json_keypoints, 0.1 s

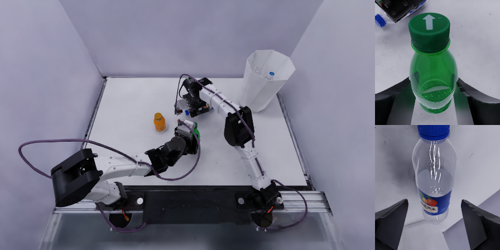R 488 -64 72, 29 2 -96, 89 37 28, 79. L 248 -16 139, 79 -52 -32, -49 -85 18, 50. Camera -111 10 854, 51 0 -86, 0 -100 0
{"right": {"points": [452.8, -66.2, 186.7, 443.8, -82.8, 58.2, 531.8, -45.7, 85.7]}, "left": {"points": [153.3, 46.3, 177.9, 231.2, -46.1, 145.6, 265.4, 13.9, 133.0]}}

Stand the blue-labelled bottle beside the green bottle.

{"right": {"points": [463.8, -64.1, 163.5, 454.2, -81.1, 35.0, 542.9, -43.4, 62.5]}, "left": {"points": [153.3, 46.2, 178.0, 241.4, -28.1, 141.9, 255.2, -4.1, 136.8]}}
